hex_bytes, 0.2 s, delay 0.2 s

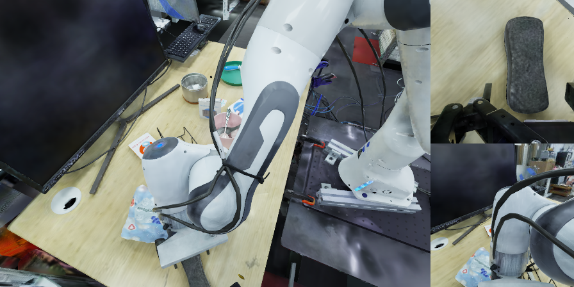R -61 630 78, 11 90 -42, -93 -6 -37, 82. Camera 684, 0 82 58, 100 0 0

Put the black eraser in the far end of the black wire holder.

8008008007EF7FB7F7108
